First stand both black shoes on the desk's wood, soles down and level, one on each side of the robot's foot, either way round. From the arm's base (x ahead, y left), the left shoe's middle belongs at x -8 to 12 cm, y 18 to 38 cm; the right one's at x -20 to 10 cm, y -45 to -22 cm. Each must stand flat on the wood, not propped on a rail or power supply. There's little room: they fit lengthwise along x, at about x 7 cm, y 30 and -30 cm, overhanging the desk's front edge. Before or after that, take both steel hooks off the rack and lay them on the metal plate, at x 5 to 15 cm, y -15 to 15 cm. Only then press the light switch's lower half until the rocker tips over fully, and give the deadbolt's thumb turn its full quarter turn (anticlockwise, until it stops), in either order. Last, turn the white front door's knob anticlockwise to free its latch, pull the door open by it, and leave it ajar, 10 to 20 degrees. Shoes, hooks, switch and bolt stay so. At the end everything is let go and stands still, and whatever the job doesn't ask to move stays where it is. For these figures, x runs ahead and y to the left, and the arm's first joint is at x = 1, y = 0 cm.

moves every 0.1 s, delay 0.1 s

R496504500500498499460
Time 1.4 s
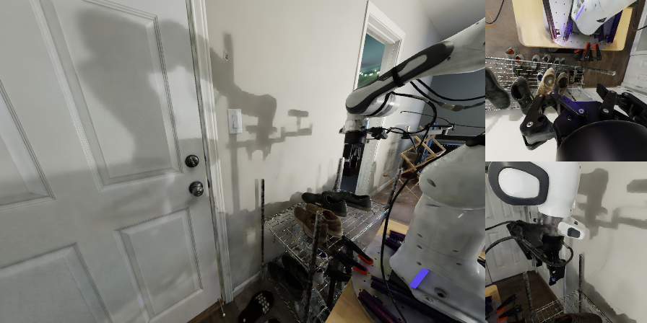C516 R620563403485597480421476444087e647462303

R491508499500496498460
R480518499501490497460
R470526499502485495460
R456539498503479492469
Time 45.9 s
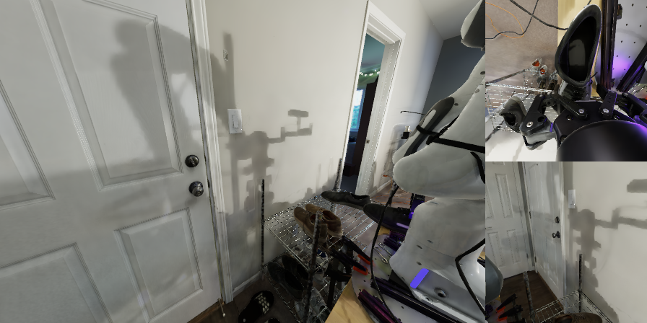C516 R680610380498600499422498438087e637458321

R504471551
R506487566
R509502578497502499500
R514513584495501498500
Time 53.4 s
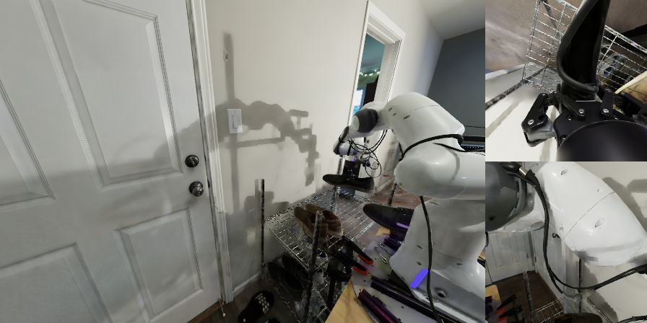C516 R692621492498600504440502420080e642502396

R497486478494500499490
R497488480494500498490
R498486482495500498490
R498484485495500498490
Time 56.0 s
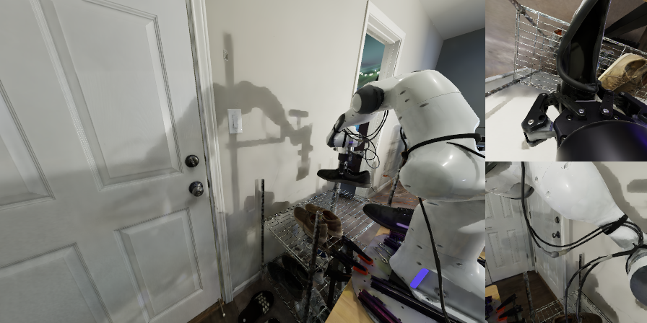C516 R672605481501600499431500428080e630483385

R421449433501511502490
R421455430501509502490
R421461427501507502490
R420467423501505502490
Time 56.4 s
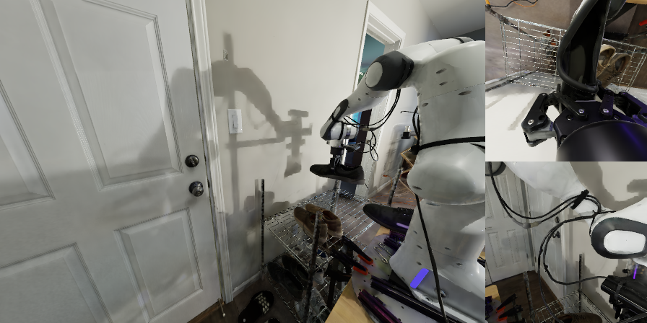C516 R645589465502600498422500437080e623467364

R419472420501503503490
R418475418502501503490
R419476418502500503490
R420476418
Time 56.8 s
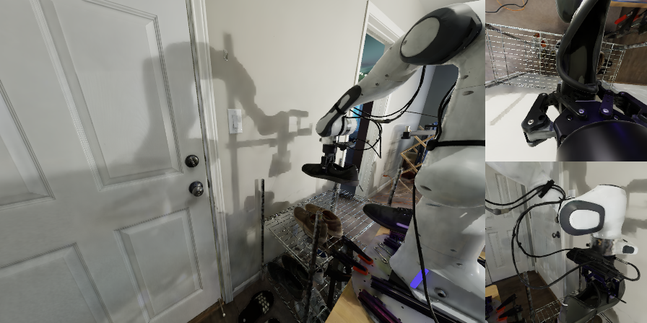C516 R621582446501600498420500440080e625459344

R421476419
R423476420
R425476421
R430478420
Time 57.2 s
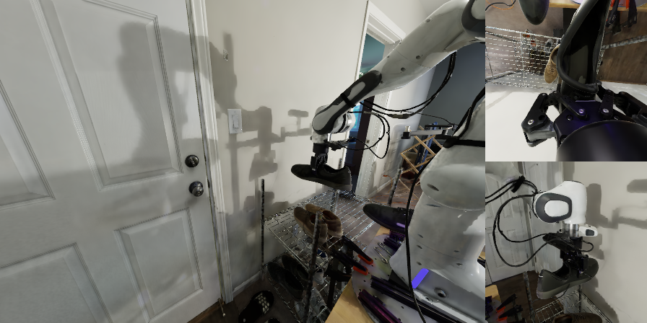C516 R595576426500600499420500440080e630457326

R433481418
R438486412
R442490408
R448493404
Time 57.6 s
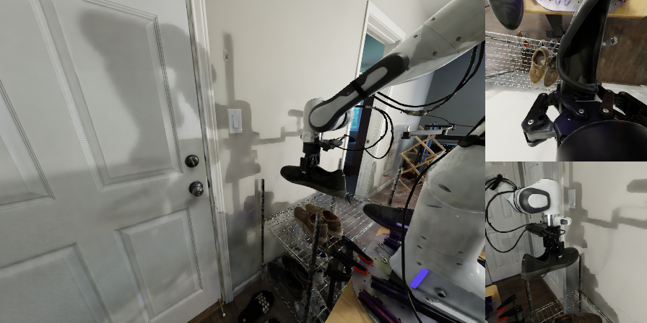C516 R576572407501600501421501439080e634458315

R451495402
R454496402
R455497403
R461501405
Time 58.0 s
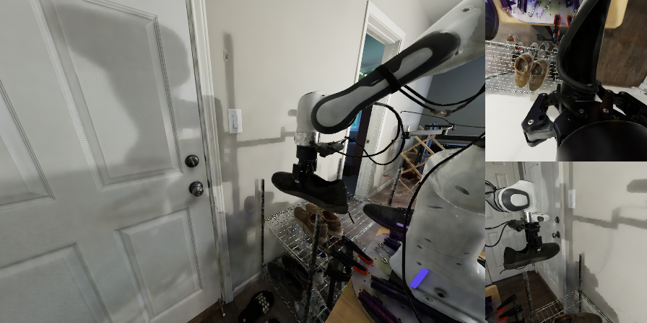C516 R557570380500600501421501439080e640460306

R465504406
R481514409
R493522412
R511534415
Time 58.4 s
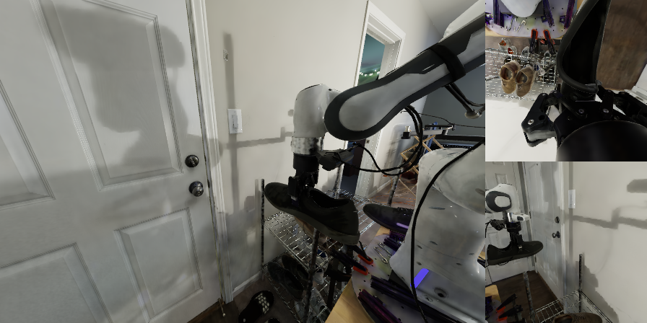C516 R544572349500600501421501439080e645462302

R521541419
R529546422
R532548424
R532548428501502503490
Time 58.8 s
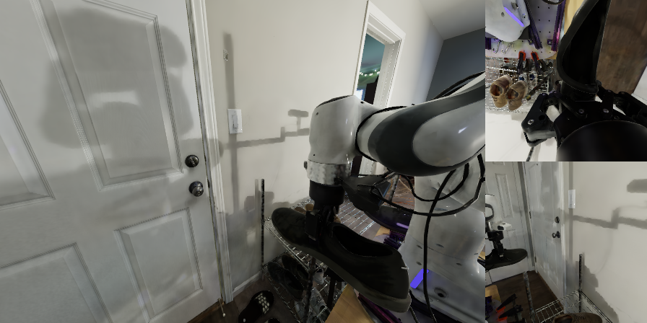C516 R547582325502600499421501438080e650464301

R530548432501502503490
R526550446
R522554456
R516556472
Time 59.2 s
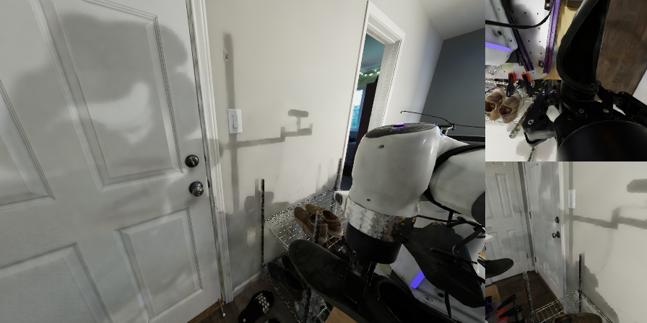C516 R555596303500600501421500438080e654465303

R513557482498502499490e417482506
R510553490497502498490e411485508
R508548494497502497490
R505538497496502498490
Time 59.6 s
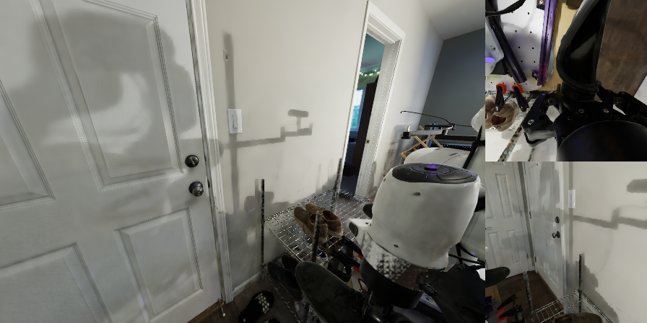C516 R559612296498600503422500438080e635460305

R503529497497502498490
R502520497497502499490
R501513497
R500507497
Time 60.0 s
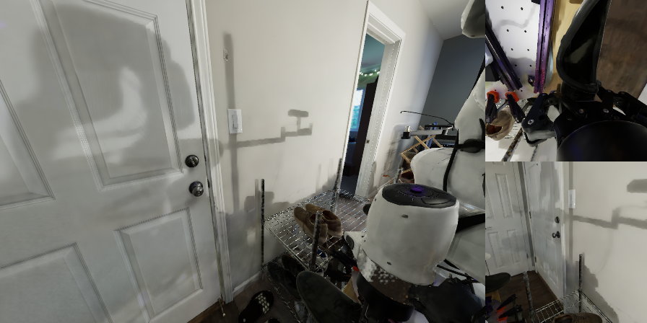C516 R560620296499600501421500439080e618459309

R500504499
hold
hold
R500501502501500500514
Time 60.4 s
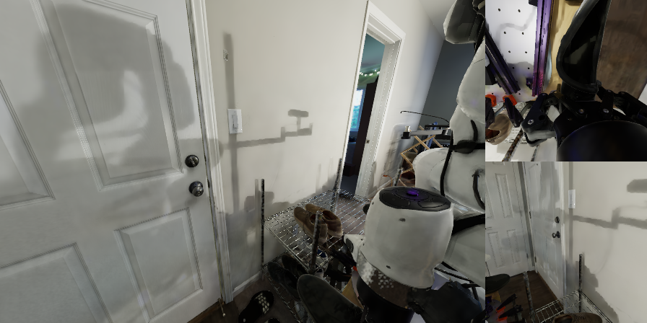C516 R560621295500600499420499440080e614459311

R500501502501500500507
R501501502500500500507
R502501502
R503501501
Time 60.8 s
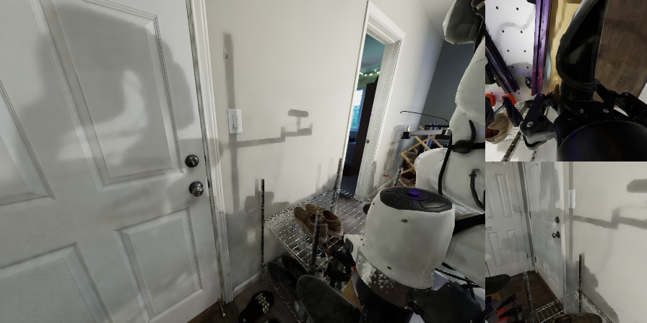C516 R559621295499600500420499440087e613459311

R503501501
R503501501
R503501501
R503501501
R502501501
hold
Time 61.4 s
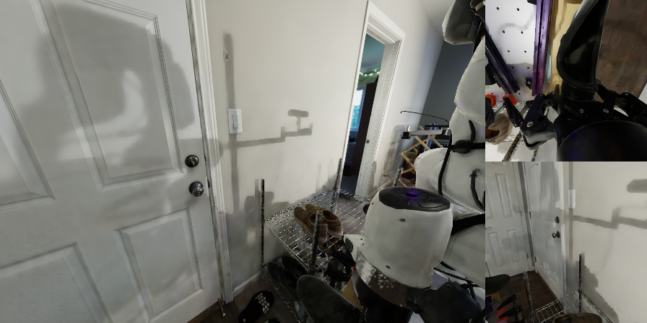C516 R560622295499600499420499440087e613459311

hold
hold
hold
R500497500
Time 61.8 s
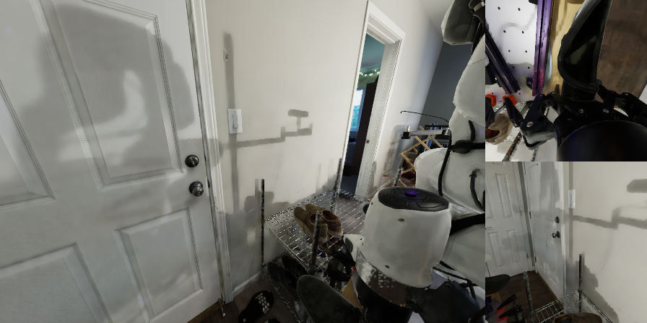C516 R560622296500600499420499440087e613459311

R500495500
R500489500
R499483501
R497473502
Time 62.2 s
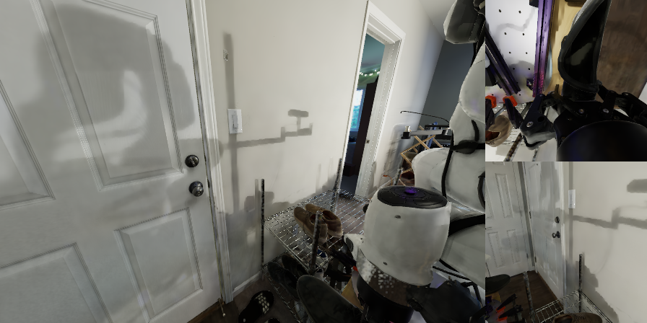C516 R561621295500600498420499440087e615459310

R495465503
R491453505
R490443508502499502500
R486439516502499502500
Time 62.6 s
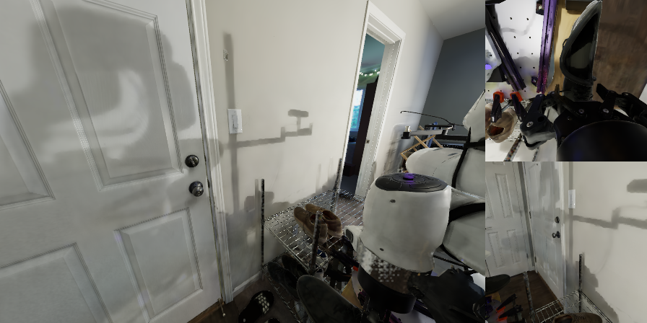C516 R561616295502600497420500440087e628459306

R483437522503499503500
R485449525503500502500e563525477
R487461526504500501500e541520479
R493476522504500500500
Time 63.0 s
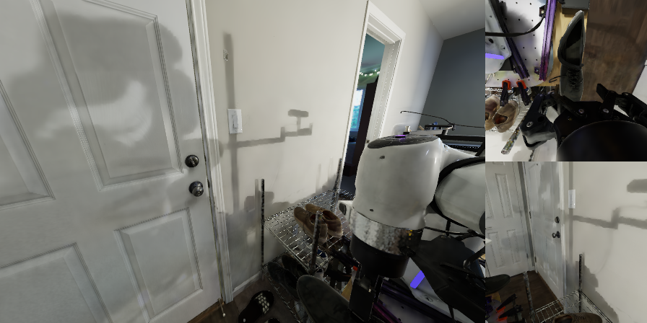C516 R556600298499600496420497440087e651464302

R497486517504500499500
R500493512503500498500
R501495510503500497500
R501496510503500497500
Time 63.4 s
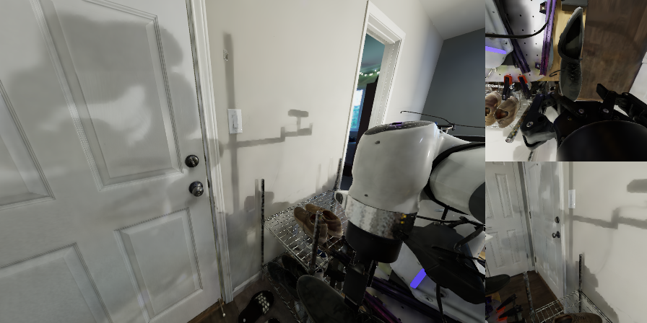C516 R554595301497600497421496439087e656467300

R501496510503500497500
R499496508503501498500
R499497504
R499498501
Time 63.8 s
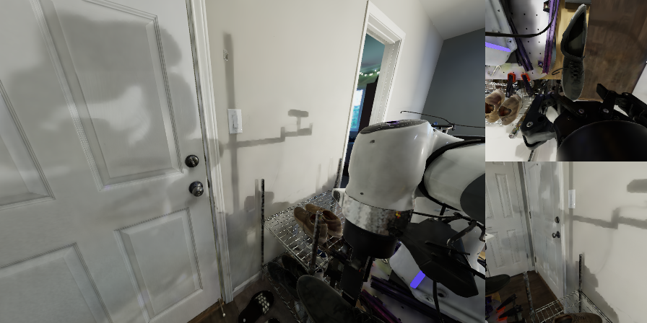C516 R554594304499600499421499439087e656467299

hold
hold
hold
hold
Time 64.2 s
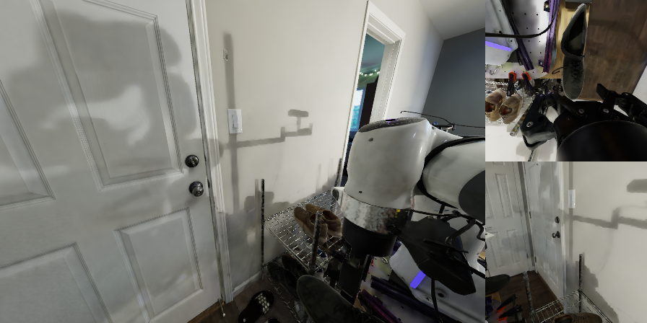C516 R554594304500600499421499439087e656467298

R500500500e500500500
R496497500e498499502
R492493500501499500500e496497503
R486488500502498500500e492495506
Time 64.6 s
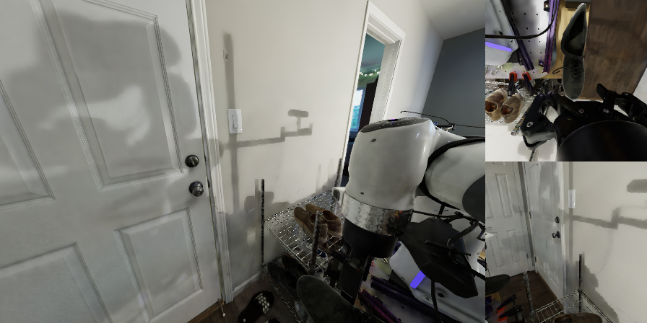C516 R554594304500600500420500440087e656467298

R480483500503498500500e488492508
R474478502503499501500e483489512
R468475504503499501500e478487515
R463471508504500501500e473485518
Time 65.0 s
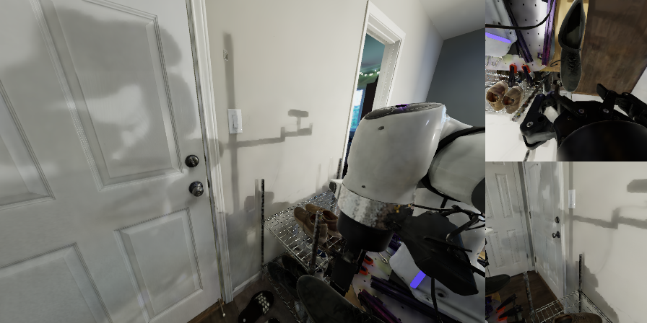C516 R548588305497600507422502438087e655467299

R458468513505500501500e468483520
R453465519506501502500e465483522
R448462526508502503500e462483523
R444459535509503504500e460483524
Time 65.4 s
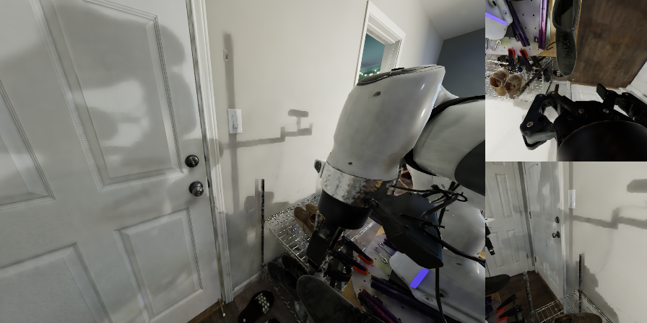C516 R538578310493599516422504438087e651464302

R441457544511505505500e458484525
R440455554512506506500e457485527
R439453563513507507500e456487528
R440452571514508507500e456488528
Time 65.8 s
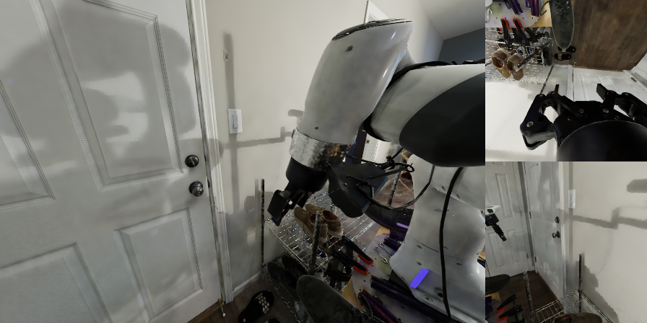C516 R522562325486594531418507442087e644461307

R442450578516509508500e456490528
R445450583517510509500e457492528
R449449587518510509500e458494528
R453450589518511510500e459495527
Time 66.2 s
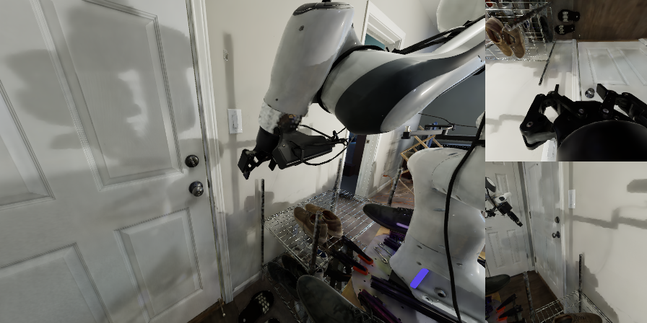C516 R504540353479582554412508454087e634458314

R458451590518511510500e460497526
R464452588518510509500e462498525
R469455584518509508500e464500524
R474458578518509507500e466501522
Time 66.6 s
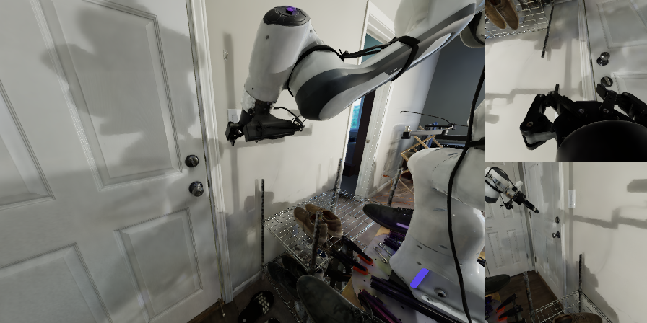C516 R495520383478564573406504467087e627457320

R478462571516508506500e468501521
R480468562515506505500e470502519
R483474553513505504500e473502517
R484482542510503503500e476503514
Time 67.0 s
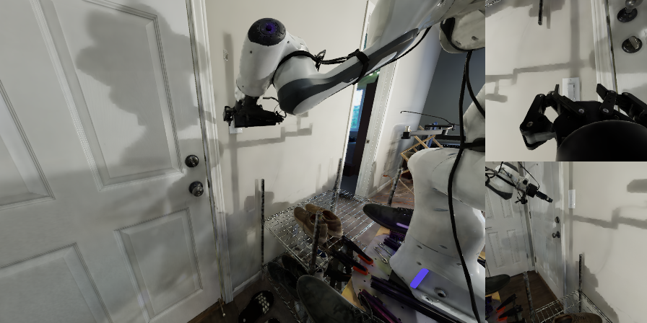C516 R492504404480548586403501477087e621457324

R486491530507502501500e479502512
R486500518504501500500e483502509
R487509508e486502507
R487514502500498497500
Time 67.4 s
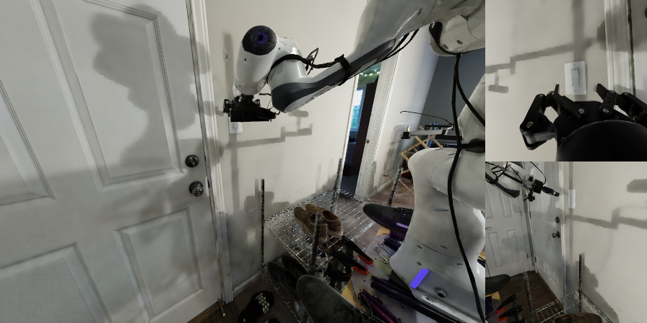C516 R492494417483536592402497483087e618457327

R488517499499498496500
R489518498498498496500
R489518498498498496500
R489519497498497496500
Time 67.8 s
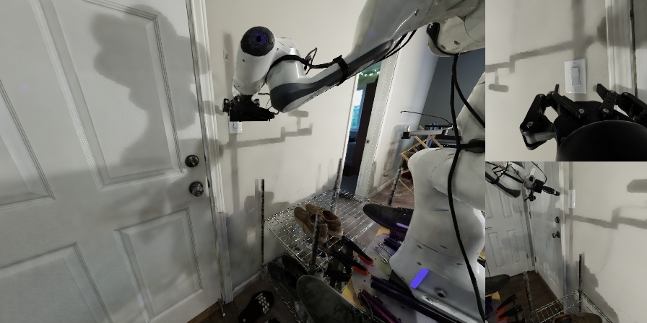C516 R491494417483535592401497483087e617458327

R490517497498497497500
R492512497499498498500
R494505498
R497500500
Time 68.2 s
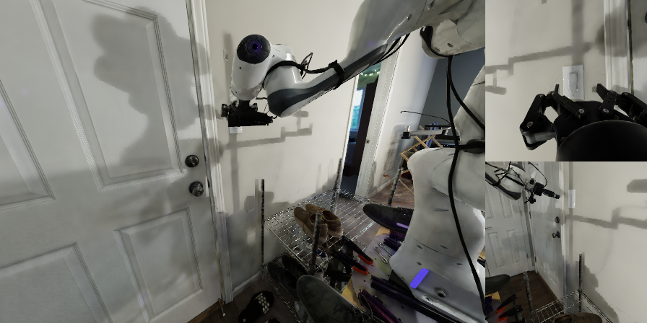C516 R489499417483537592402500482087e615458328

R499498500
R500498501
R501499500
hold
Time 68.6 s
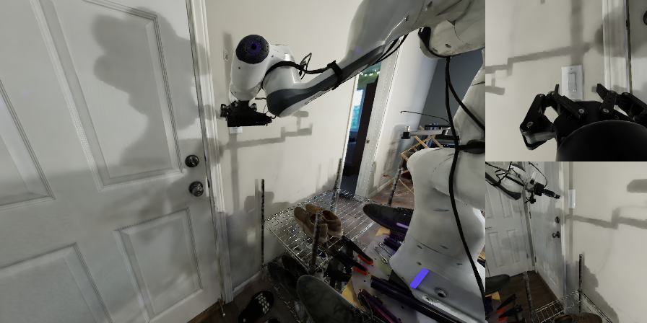C516 R488498417483537591402500482087e614458328

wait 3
R502500499
R502500499
R502502502500499500460
R502504505500499500460
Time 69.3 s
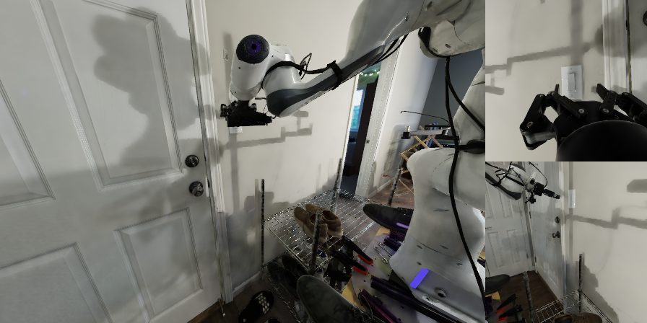C516 R488498417483537591402500481087e614458328

R504508512500500500460
R505512517500500499460
R504516520500500499460
R503518522499500500460
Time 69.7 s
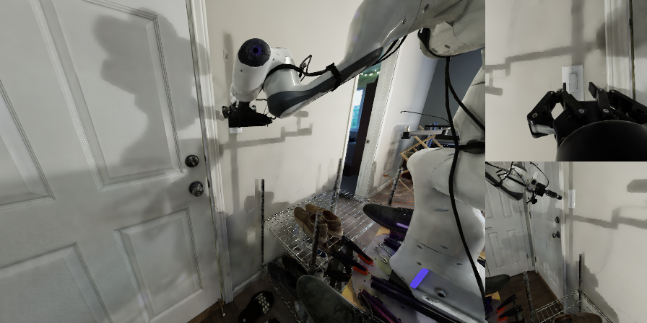C516 R489499419482537591402500481056e614458329

R502520522499500500460
R502520523500501501461
R501519522500501501470
R501519522500501501479
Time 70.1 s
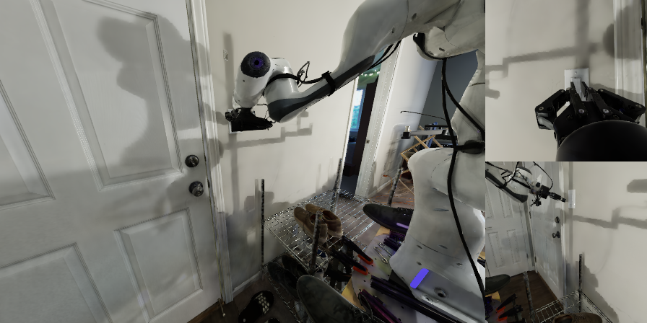C516 R490503426482537591402502480016e613458330

R498516520499501502488
R496512519
R493508517
R490504517
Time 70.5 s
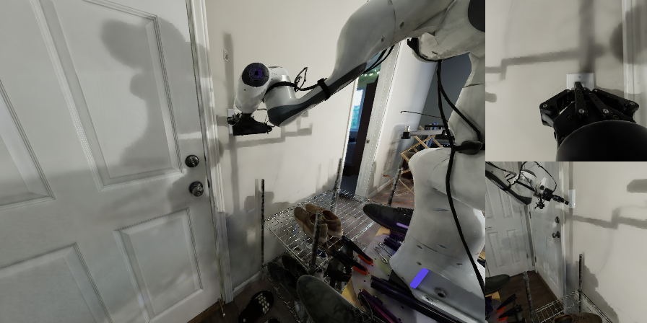C516 R490507431482538591402502480000e611459332

R489502516
R489501515
R491502512
R493502509
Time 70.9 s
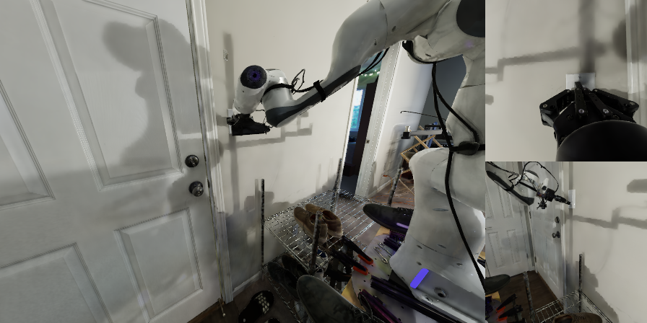C516 R489508433482538591402502480000e609459333

R494502507
R495502506
R495501506
R495501506
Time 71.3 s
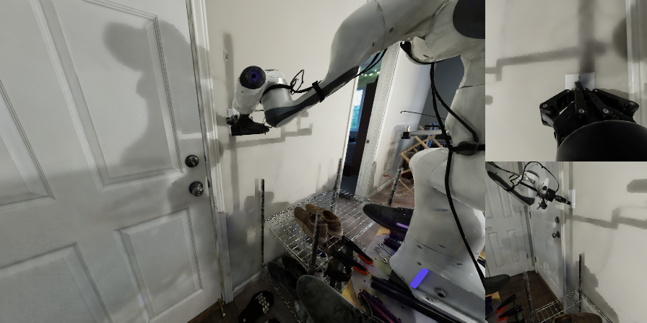C516 R489508434482538591402501480000e609459334

R495501506
R496501505
R497501503
R497501503
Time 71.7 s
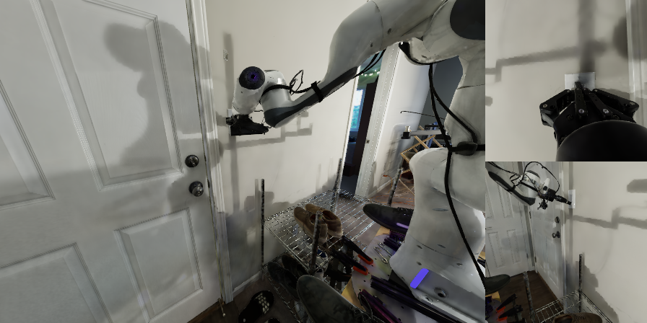C516 R488508435482538591402500481000e608460334

R497501503
R497501503
R497501503
R497501503
R497501503
R497501503
R497501503
R497501503
R500501499
R503501494
R502505482502499499540
R502509470503498499540
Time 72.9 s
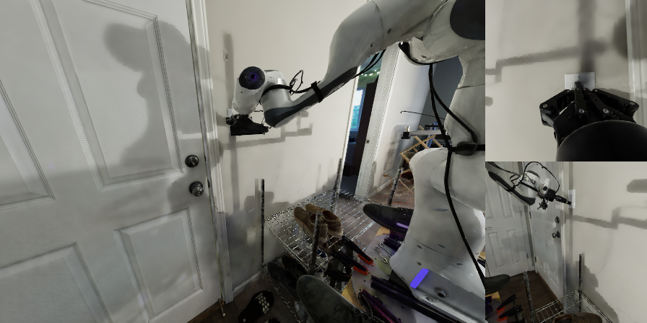C516 R488508435482537591402500481001e608460334

R491521456507495498540
R484530447510493497540
R471539443513491496535
R460545443515489495526
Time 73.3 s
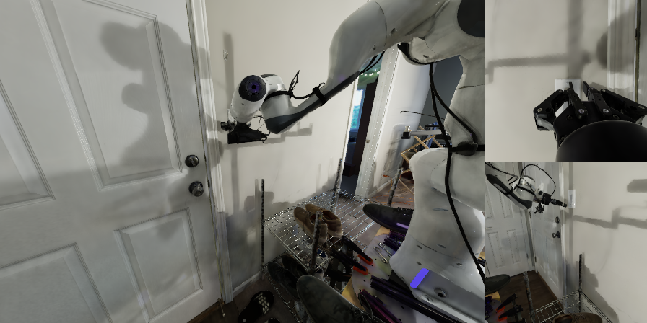C516 R483512426476533592403502474028e607460333

R452548446517489495518
R447549449518488495509
R444548450518488496500
R440544451518488496500
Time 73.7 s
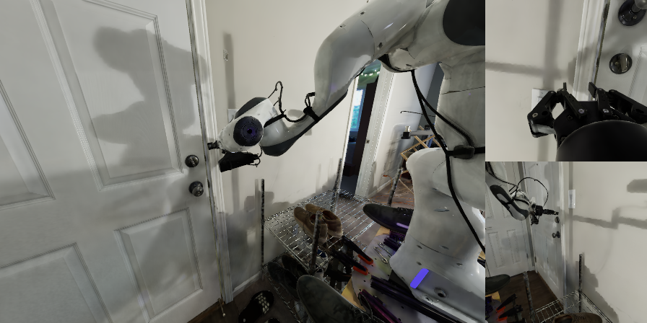C516 R466529408463518591409513460055e595464333

R443538455517489497500
R446533459516490498500
R459523469513493499500
R470514477510495500500
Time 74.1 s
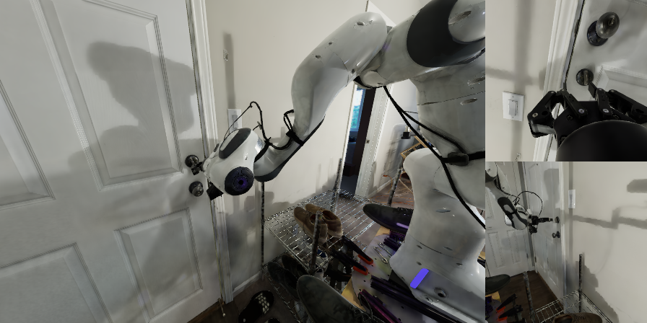C516 R449543395451506587416524451055e581472334

R483503486507498500500
R492495492505500501500
R499490495504501501500
R502489495503501501500
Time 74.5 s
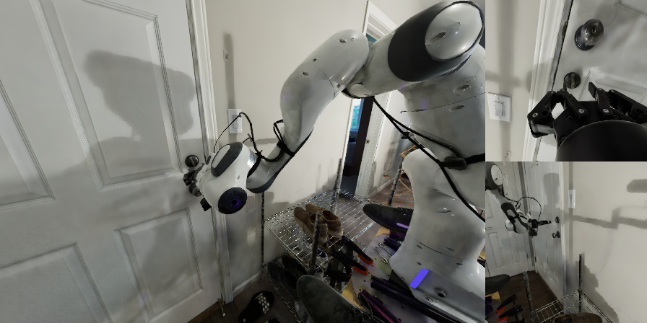C516 R443548391448503585418527449055e575476334

R503490495503501501500
R503491495503501500500
R503493495
R503495496
